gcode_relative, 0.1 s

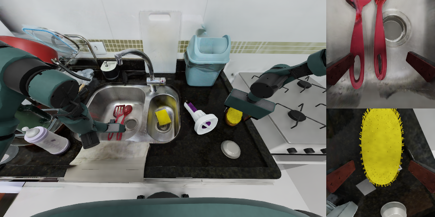R 529 -376 54, 17 -13 -98, -59 -81 0, 86. L 550 284 -121, 40 -5 -92, -2 -100 5, 86. Base. Head 0 52. Camera 212 -1 512, 62 -1 -78, -2 -100 0

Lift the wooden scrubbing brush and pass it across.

T1 G91 G1 X1.0 Y-0.4 Z-4.9
T2 G91 G1 X0.0 Y0.0 Z0.0 A0.0 B0.0 C0.0 S85.0
